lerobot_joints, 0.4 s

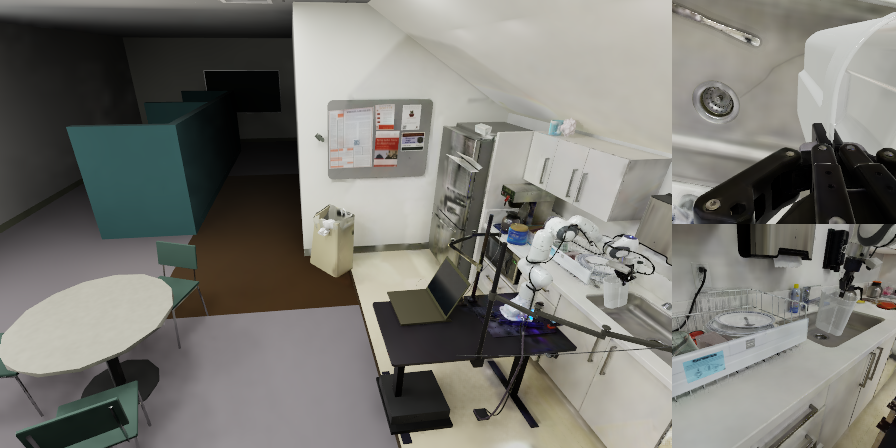R joints 4 -1 -14 -123 -2 134 -19, 575 -106 351, 17 -6 -98, -15 99 -9, 4. Camera -1537 -1760 1689, 11 90 -43, 99 -13 0
{"j1.pos": 4.2, "j2.pos": -0.7, "j3.pos": -14.2, "j4.pos": -123.4, "j5.pos": -1.8, "j6.pos": 134.2, "j7.pos": -19.4, "grip.pos": 4}

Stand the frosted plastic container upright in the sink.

{"j1.pos": 1.0, "j2.pos": 12.5, "j3.pos": -15.3, "j4.pos": -112.2, "j5.pos": 7.6, "j6.pos": 129.2, "j7.pos": -23.9, "grip.pos": 0}
